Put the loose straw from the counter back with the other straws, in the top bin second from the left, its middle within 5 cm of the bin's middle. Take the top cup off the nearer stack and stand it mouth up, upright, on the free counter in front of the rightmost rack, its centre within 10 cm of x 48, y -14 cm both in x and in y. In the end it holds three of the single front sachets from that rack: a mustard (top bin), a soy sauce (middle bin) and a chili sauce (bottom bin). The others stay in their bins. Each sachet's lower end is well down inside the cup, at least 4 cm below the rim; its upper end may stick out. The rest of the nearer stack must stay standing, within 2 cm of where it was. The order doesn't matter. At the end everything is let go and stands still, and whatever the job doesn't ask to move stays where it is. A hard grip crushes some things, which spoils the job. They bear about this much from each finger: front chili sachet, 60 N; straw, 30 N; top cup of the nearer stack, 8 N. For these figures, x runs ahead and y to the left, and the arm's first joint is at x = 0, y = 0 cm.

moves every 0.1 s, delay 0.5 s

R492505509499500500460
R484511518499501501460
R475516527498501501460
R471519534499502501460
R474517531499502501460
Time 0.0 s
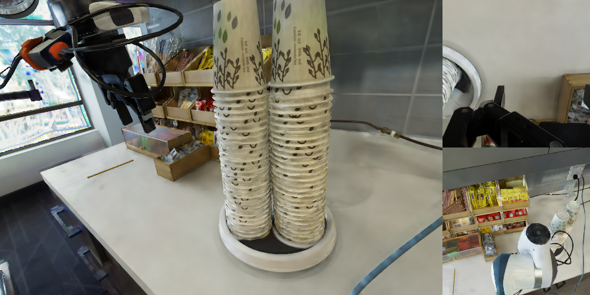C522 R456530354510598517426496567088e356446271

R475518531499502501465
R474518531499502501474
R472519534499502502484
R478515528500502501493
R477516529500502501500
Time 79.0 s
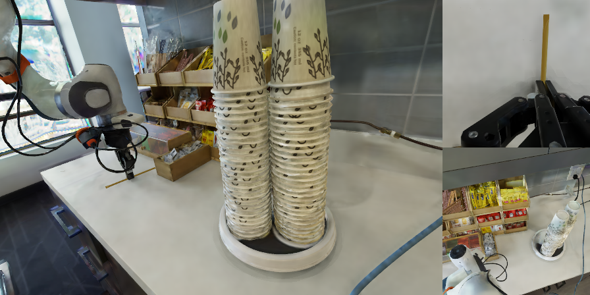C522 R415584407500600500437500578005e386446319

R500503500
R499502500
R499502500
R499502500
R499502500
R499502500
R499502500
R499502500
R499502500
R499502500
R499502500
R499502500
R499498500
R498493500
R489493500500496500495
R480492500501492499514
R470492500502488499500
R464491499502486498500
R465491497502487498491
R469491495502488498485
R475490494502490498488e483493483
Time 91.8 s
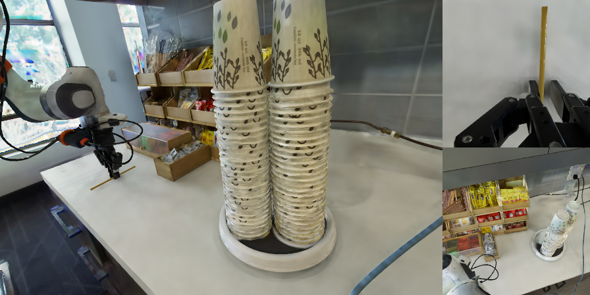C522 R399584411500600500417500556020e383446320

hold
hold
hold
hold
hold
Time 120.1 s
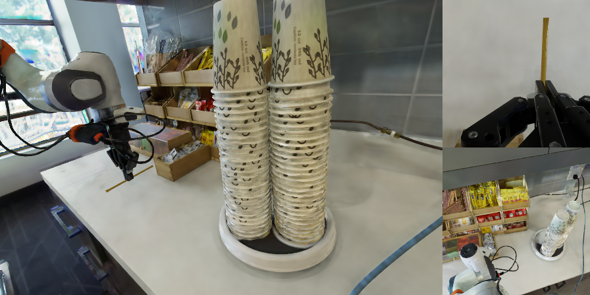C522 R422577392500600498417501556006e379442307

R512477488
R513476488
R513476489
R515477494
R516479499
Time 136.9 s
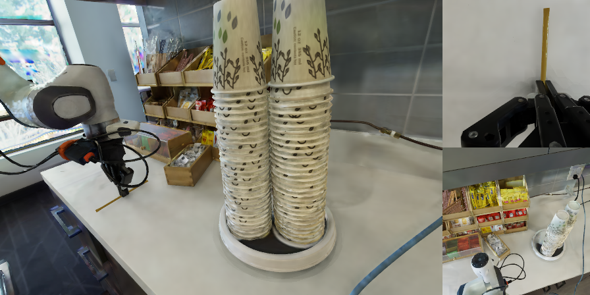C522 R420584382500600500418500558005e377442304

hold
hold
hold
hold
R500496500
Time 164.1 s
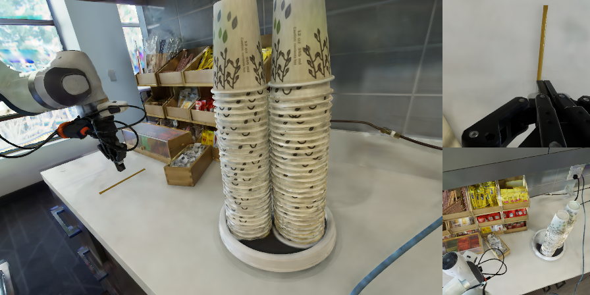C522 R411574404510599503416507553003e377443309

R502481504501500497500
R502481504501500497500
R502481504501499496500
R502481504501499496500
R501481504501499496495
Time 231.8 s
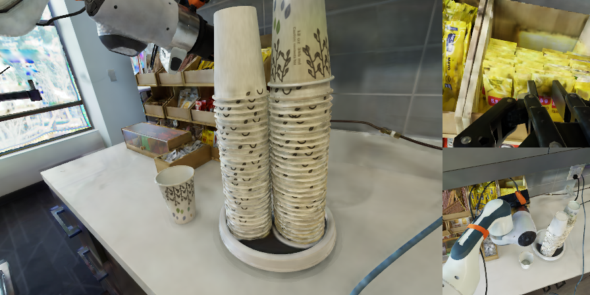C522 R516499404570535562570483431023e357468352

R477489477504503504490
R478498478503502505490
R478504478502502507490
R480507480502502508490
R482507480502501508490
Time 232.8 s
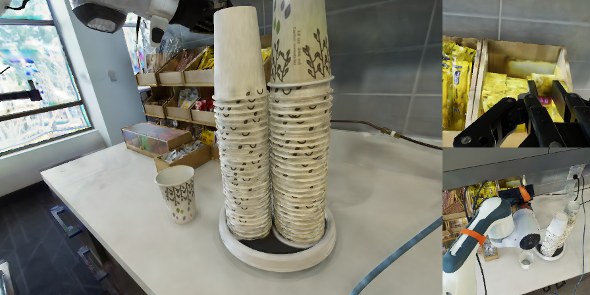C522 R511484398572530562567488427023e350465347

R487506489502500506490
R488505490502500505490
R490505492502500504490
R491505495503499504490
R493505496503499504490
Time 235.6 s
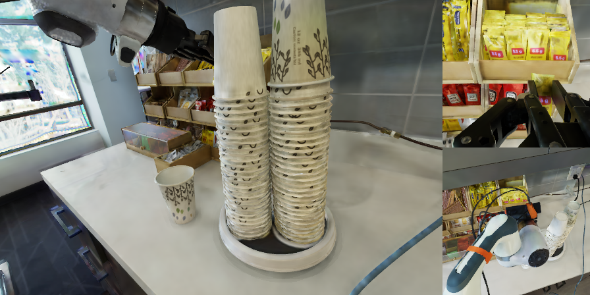C522 R498504383565548559569497427023e341461338

R482528483497498504490
R481529482497498504490
R478534479496498505490
R482525483496498503490
R479522480498498501490
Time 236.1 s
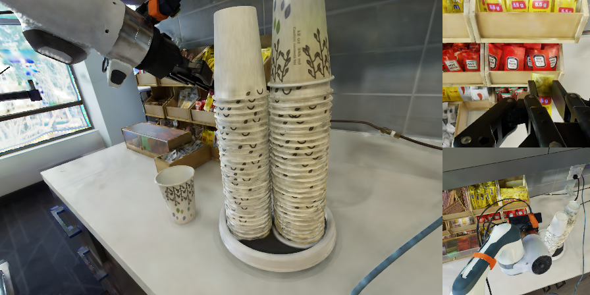C522 R493518377560556557570498428023e339461336

R476519476
R472521471
R478514478
R475510477503499496490
R473507474505499494490
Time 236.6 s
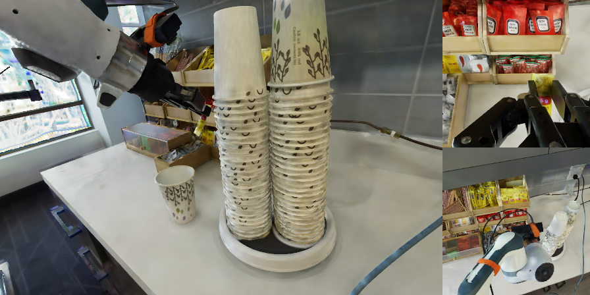C522 R488528372556561556570500429023e338461334

R475505475505499494490
R478512478504499494490
R483518483503499494490
R489525490503499495490
R495531494502499496490e508498507
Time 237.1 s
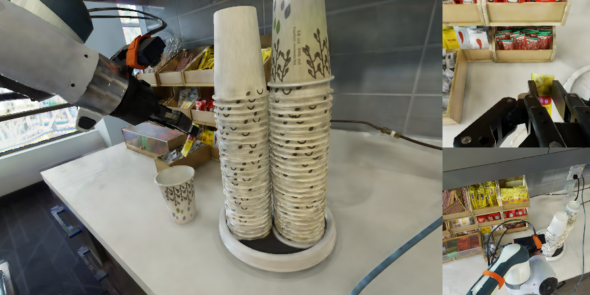C522 R479537363555562556571501429023e332463331

R499531497501500497490e515494509
R502531498
R506525497
R508520496
R508515497
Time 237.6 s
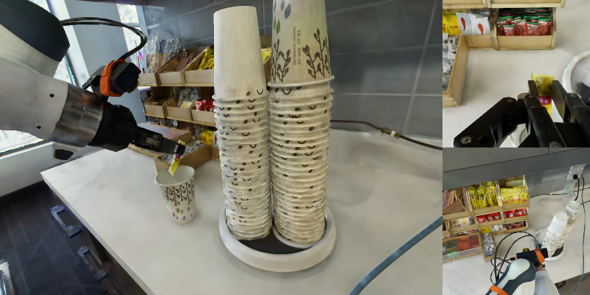C522 R472544357556558558571501430023e327465329

R508512498e520491506
R508507499e516493505
R508503499
R509501499501501497514
R509499499500501497509
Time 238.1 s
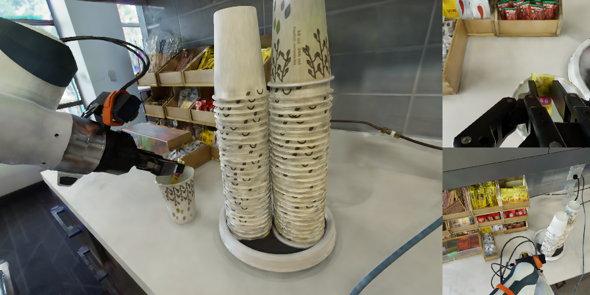C522 R470554357556558559572501430023e331463331

R509498499500501497509
R509498499500501497500
R508498498
R506499499
R503499500
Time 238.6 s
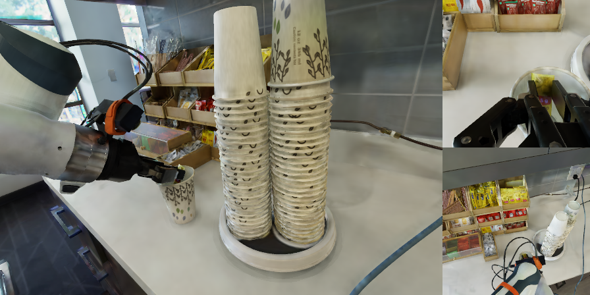C522 R470558357556558559572502431031e334461331

hold
hold
hold
R498491500
R498481500
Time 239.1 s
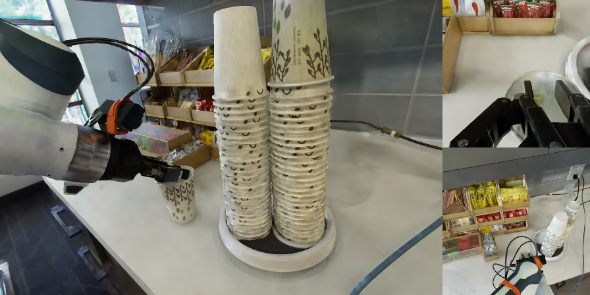C522 R473557356558557558571500430032e335461332

R500465503500500501510
R501452507500500501510
R507460519498501503507
R513472529496502504500e502495493
R518486536495503505500e518489500
R514494527496503505500
R517503528497503505500
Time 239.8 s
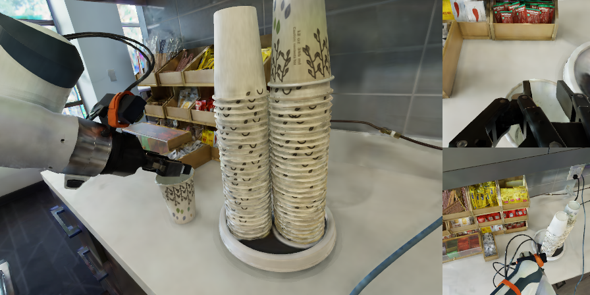C522 R474551357557557559572500431042e335461331

R521508529497504504500
R525511535497504504500
R521508529498504503500
R520510531501504501500
R518514532503505498500
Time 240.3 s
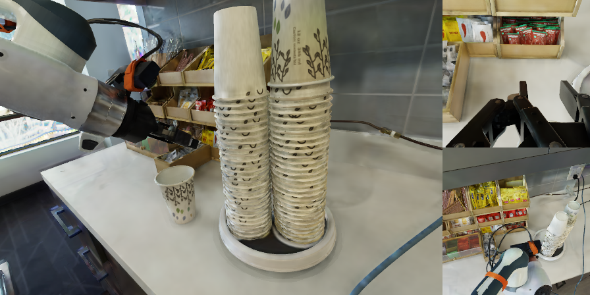C522 R478544368556560557572499430042e336460331

R518520535503505496500
R514517526501504496500
R514518525502504495500
R515520526503504492500
R515523528503504491500
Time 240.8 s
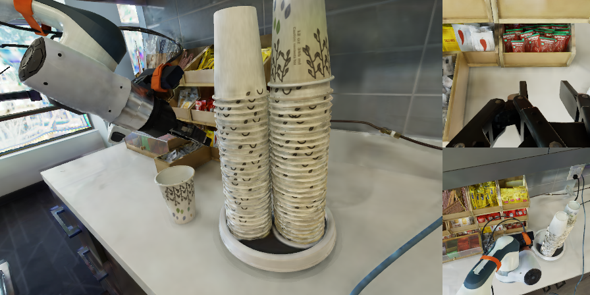C522 R485549381556562554569500428042e347459337

R517525529501503491500
R519523526500503492500
R518518520499502494500
R519513516498501495500
R519508513498501497500e497538526
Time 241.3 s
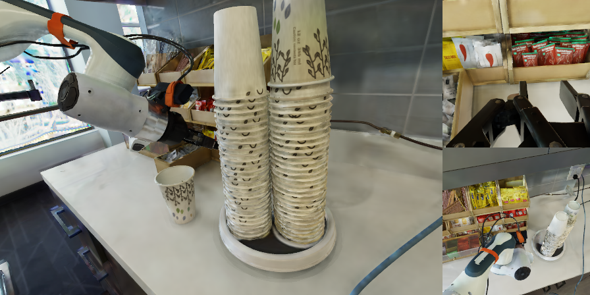C522 R489557393562555557566503425042e352465347

R518505512e498533522
R515505510
R512506508
R508505505
R507505505
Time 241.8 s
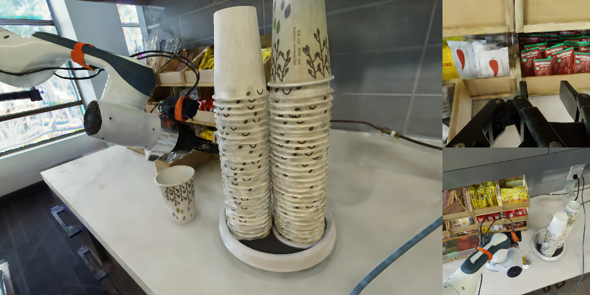C522 R494563401565551556565500424042e353475357

R507504505e496521511
R507504506e496522511
R507505506
R505505504
R504505502
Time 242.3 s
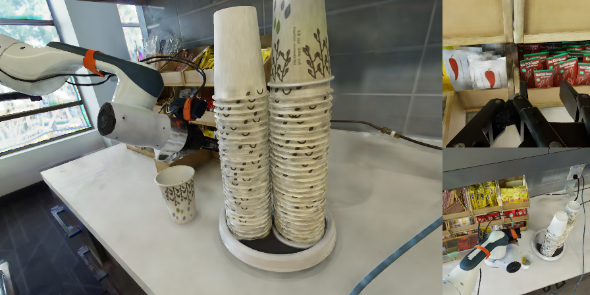C522 R499564404566550556565499424042e355481362

R502504501
R501503500
R501503500
R500502500
R500502500
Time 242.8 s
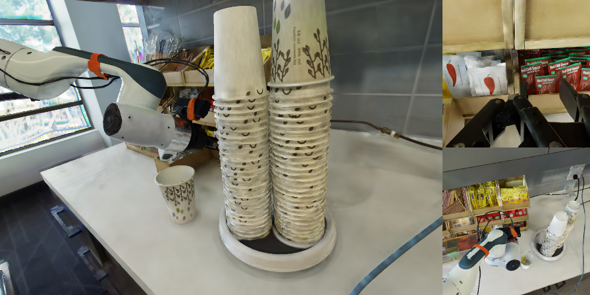C522 R501565406567549556565499424042e355484364

hold
hold
hold
hold
R499498500
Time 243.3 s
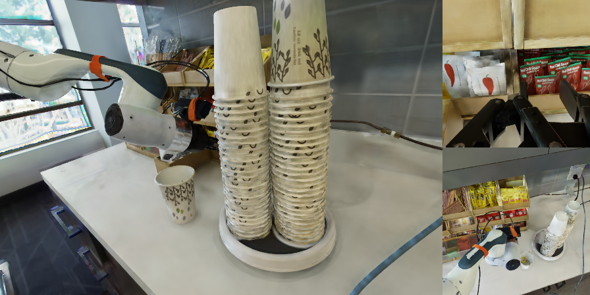C522 R501566406567550555564499423042e355486365

R499498500
R499498500
R501500500
R503503501
R505505501
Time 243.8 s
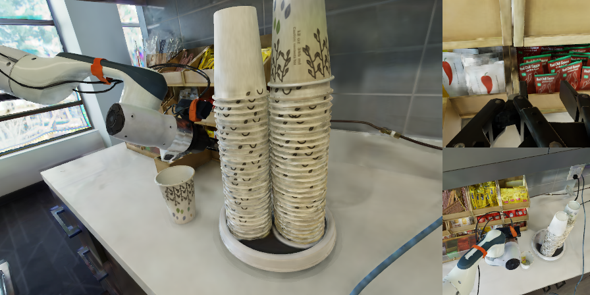C522 R501566406566551555564498423042e355488366

R507507501
R508508502e504513507
R509508503e504514508
R508507503
R508507504
R507507503
R507506503
R507506503
R507505503e504509505
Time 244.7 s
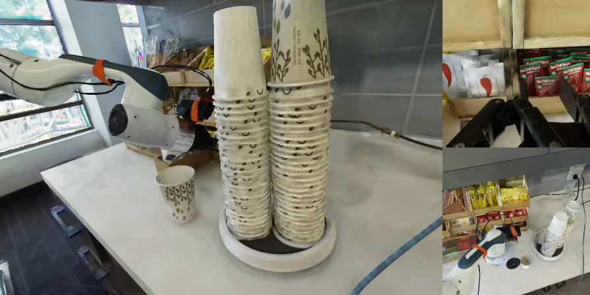C522 R503567407566550555565499424042e355489366

R506505502e503510505
R506505501
R506505501
R506504501
R506504501
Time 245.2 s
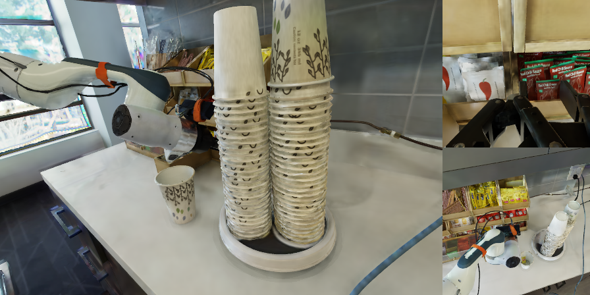C522 R504567408566550555565498424042e355492367

R506504500
R506504500500500500477
R505504501500500500477
R505504501500500500480
R504504500500500500489
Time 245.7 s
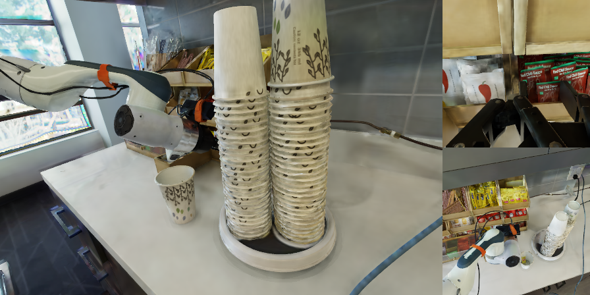C522 R505568409567550555564498424042e356494368

R504504500500500500490
R504504500500500500491
R504504500500500500492
R503504500
R502504500
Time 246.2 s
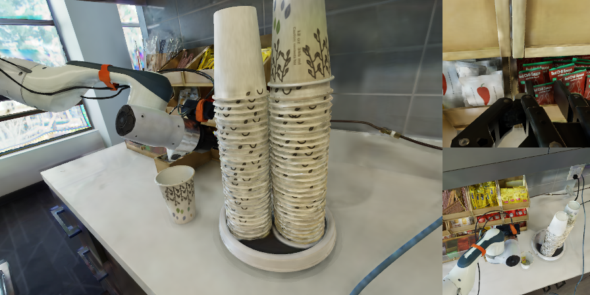C522 R505568409567550555565498424028e356494369

R501504500
R500504500
R499504500
R499504500
R499504499
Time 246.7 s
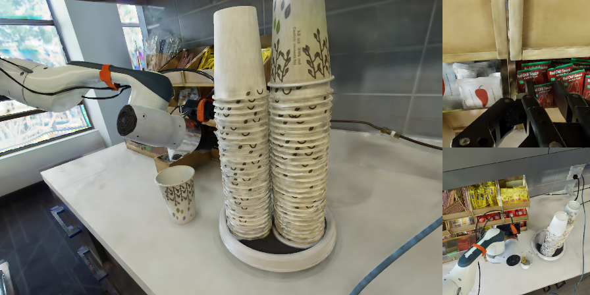C522 R506568409567550555565498424027e357495369

R499503499
R498503499
R498503499
R498503499
R498503500
R498498499501500499490
R498493498502499497490
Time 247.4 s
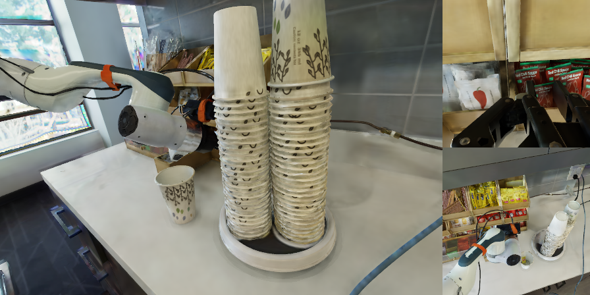C522 R507568409567550556565499424026e357495369

R498488497503498495490
R498483495504498494490
R497479494505497493490
R497474494505497493490
R496470494505497492490
R496466494505498491490e479509498
R494464495506498491490e478509497
R493465495505497491490
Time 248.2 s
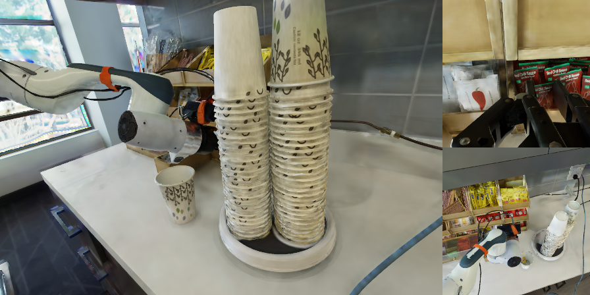C522 R507567409568545558565499424026e356496369

R491468494504498493490
R490470492503498495490
R488472490502498497490
R486472488501498498490
R483473485499498500490
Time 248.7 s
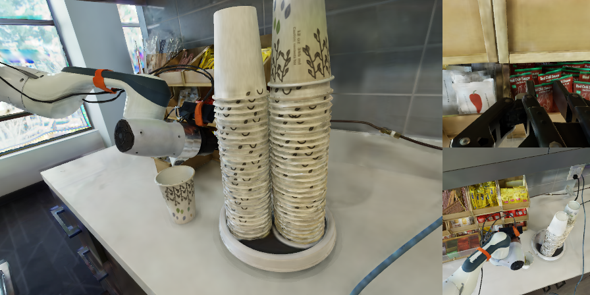C522 R507564407569538562567499426026e354499370

R481476483497497502490
R480478483497497503490
R480480483498497504490
R481482485499498504490
R484484488501498504490
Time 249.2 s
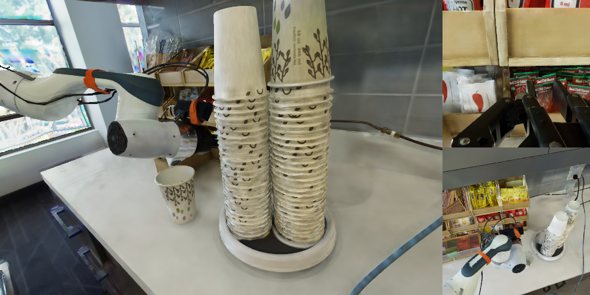C522 R505560405569536563568497426026e350499369

R484486489501499504490
R485486488501499505490
R484485489500498505490
R485485490501498504490
R487484492502499503490
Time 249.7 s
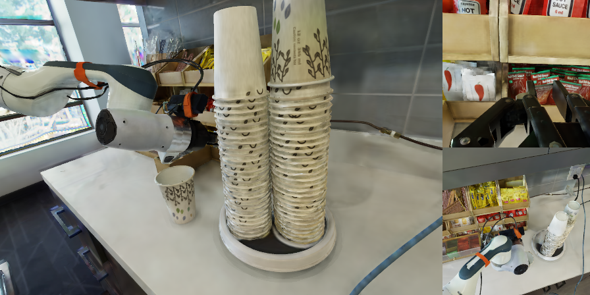C522 R502557401567541562570494429025e347497367

R489485494503499503490
R491486496503499502490
R492485497503499502490
R492485497503499502490
R492485497503499502490
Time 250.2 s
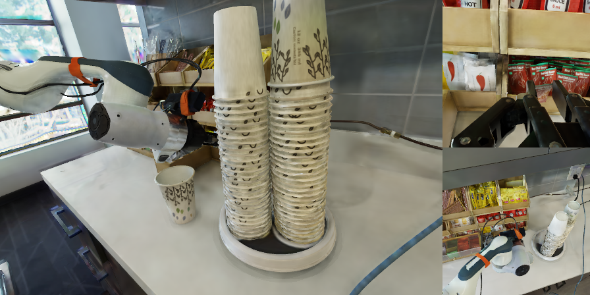C522 R500557398565544562571494430025e346494366

R493487497503500502490
R495492498
R497497499
hold
hold
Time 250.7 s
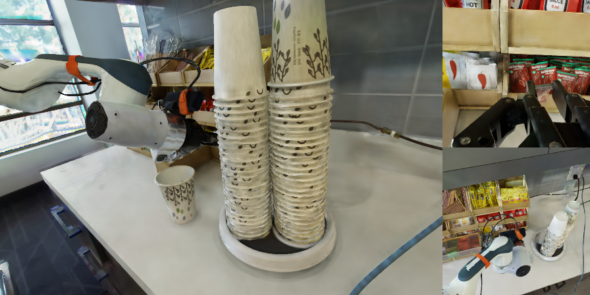C522 R498556398565544562571495430025e345493365

hold
hold
hold
hold
hold
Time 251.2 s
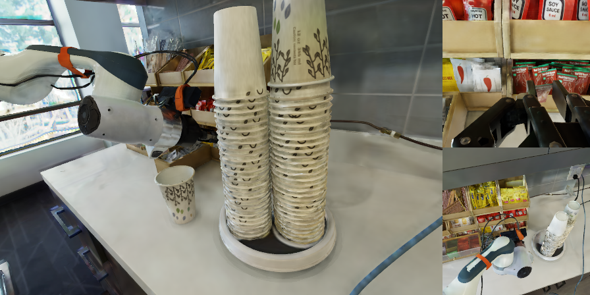C522 R497554397564544563571498430025e344489363

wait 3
R498493497497500502490
R495485494496500504490
R488470482494500509490
R481459471493501513490
R477461463494502513490
R475468458496502513490
R476479457497502512490
R481491468499501510490
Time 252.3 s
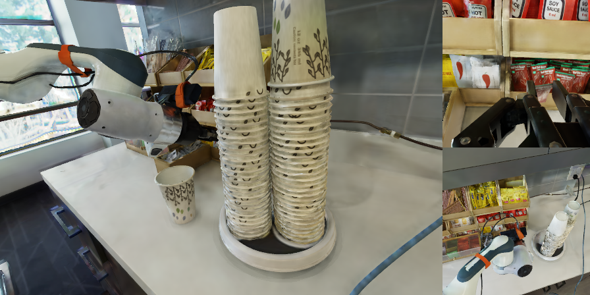C522 R496551395562549561572495431025e343487361

R480494470499501510490
R477494468498500510490
R475491463496500511490
R479493473498500509490
R475497473498501509490
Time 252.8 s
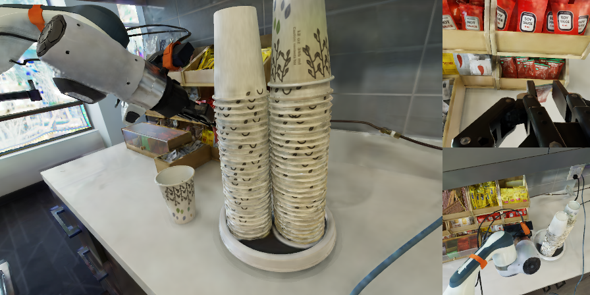C522 R491536381557562554571495430025e338477352

R471502473496501509490
R469503471495501509490
R473502477497501507490e481504488
R475503481498501506490e482505490
R477505484498501506490
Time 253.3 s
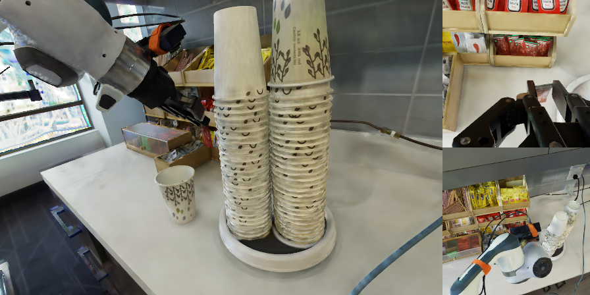C522 R485533369551570550572497431025e334473346

R479505485498501506490
R481504487498501505490
R483503490499501505490
R486503493500501504490
R487503493500501504490
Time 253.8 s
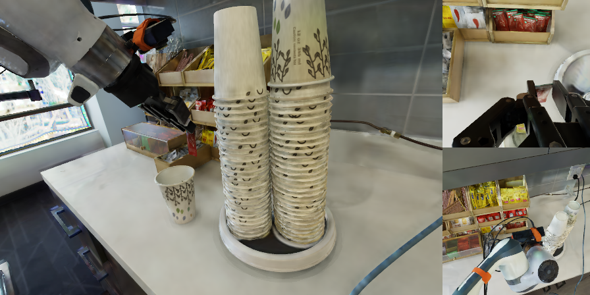C522 R478533361545577544572497431025e330474343

R487503493500501504490
R486503493500501504490
R487502494501501503490
R489502496501501503490
R490502498502501502490
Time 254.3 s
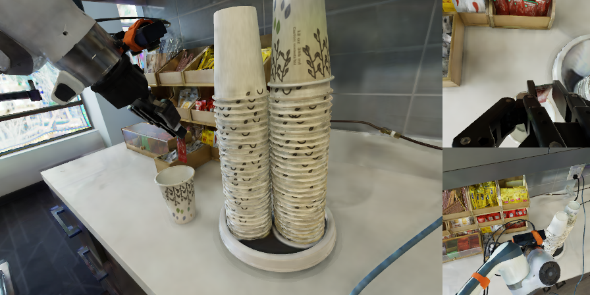C522 R474534357543580542572497431025e327475342

R492502499502501502490
R493501500502501502490
R493501500502501502490
R493501501502501502490
R494501500
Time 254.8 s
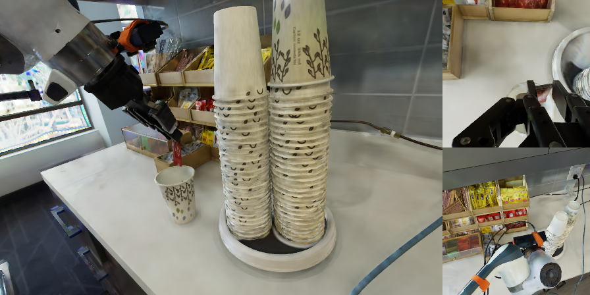C522 R472535355541582540572497431025e326476341

R496501500
R498501500
hold
hold
hold
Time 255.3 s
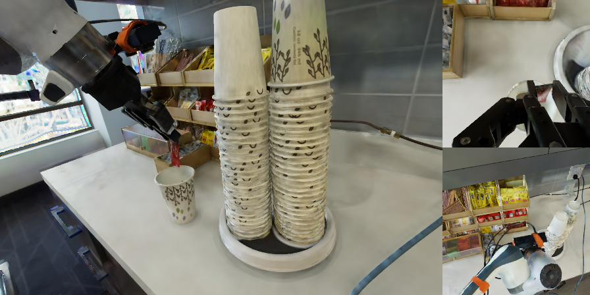C522 R471535355541582540572499430025e325476341

hold
R501508500
R501516499
R500529499
R501540500
R503544499
R505545499
R506539499
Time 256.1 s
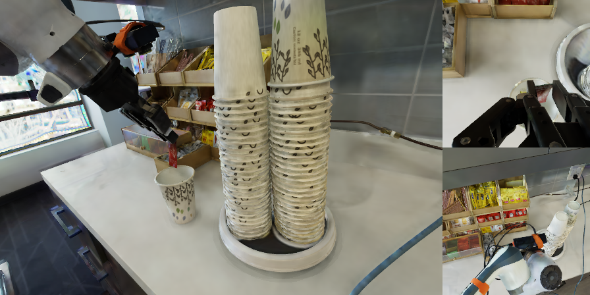C522 R470536354540582541571500430025e324476341

R507535500
R508527500
R509522499
R509518499
R509517499
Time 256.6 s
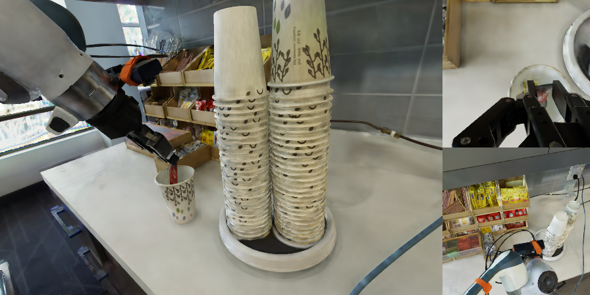C522 R468550354539583540571501430025e325477342

R509513499
R508509499
R508506499500500498514
R508505500500500498507
R508505500500500498507
